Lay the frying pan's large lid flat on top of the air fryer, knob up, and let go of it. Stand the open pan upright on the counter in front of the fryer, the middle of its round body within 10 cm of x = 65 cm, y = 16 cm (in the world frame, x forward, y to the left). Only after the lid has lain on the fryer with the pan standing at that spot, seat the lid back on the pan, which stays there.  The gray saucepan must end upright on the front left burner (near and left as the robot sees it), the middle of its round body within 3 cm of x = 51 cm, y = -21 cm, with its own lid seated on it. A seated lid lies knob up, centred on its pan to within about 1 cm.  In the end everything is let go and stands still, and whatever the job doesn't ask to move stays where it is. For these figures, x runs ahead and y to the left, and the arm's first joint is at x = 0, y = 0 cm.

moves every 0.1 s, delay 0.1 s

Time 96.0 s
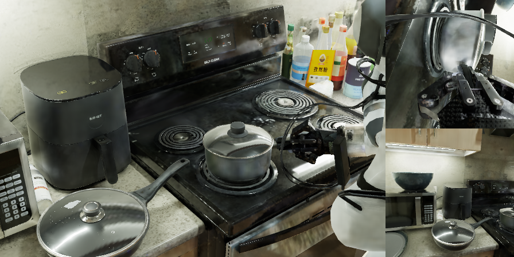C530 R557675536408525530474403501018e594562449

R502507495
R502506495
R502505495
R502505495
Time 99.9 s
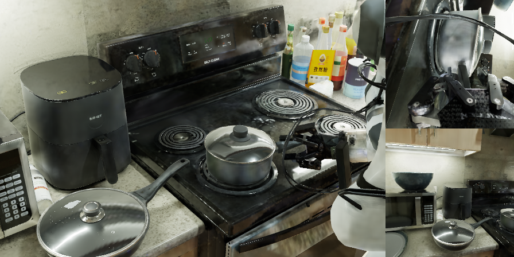C530 R560677534408523531477403502057e595563450

R544486484
R543475482
R538465482501498502500
R528453484501497502500
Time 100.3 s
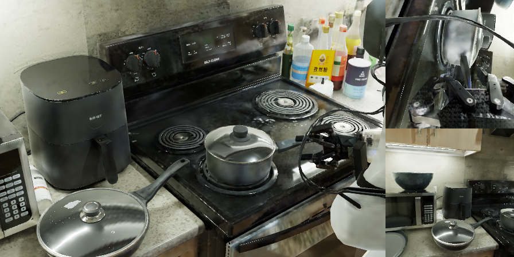C530 R572675532408524532475403502057e597562447

R519445486500497502500
R513440487499497502500
R510439486499498502500
R507454486
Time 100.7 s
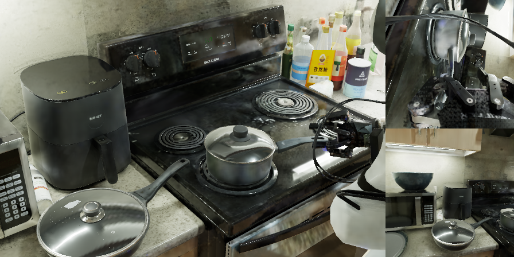C530 R577663531408524531475403501057e598559441

R504469486
R502483485499498502500
R500492485498498502500
R500495485498498502500
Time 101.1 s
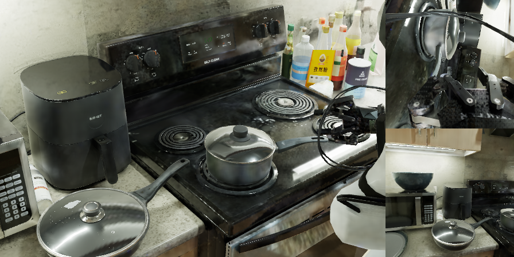C530 R579655531408524532475403500057e598556434

R500494486498498502500
R501493489
R501493493
R500495496
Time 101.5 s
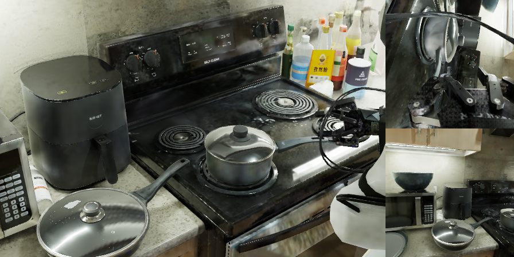C530 R579654528407523530477403501057e598556433

R499497499
R498500500
R498501501
R499502501
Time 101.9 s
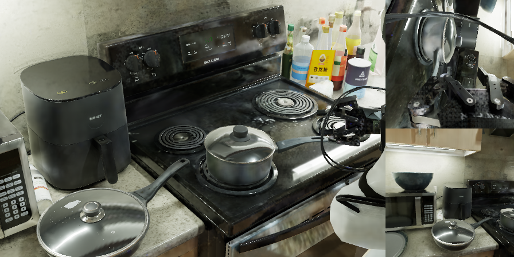C530 R579653527407522530477403501057e598555432

R500502502
R501502502
R501502502
R501502502
R501502502
R501502502
R501502502
R500502502
R500502502
R500502502
R501502502
R501501502
R501501502
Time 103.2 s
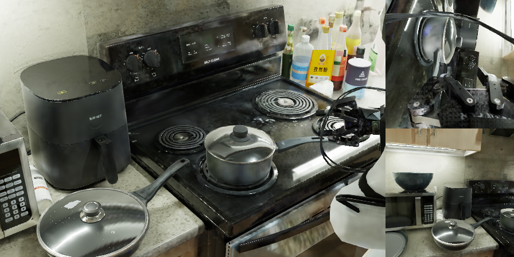C530 R579654527407522529477403502057e598555432

R501500502
R501500502
hold
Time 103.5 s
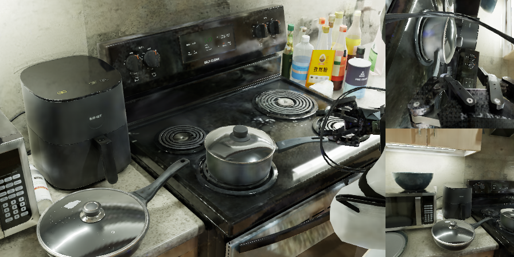C530 R579654527407522529477403501057e598555432

done
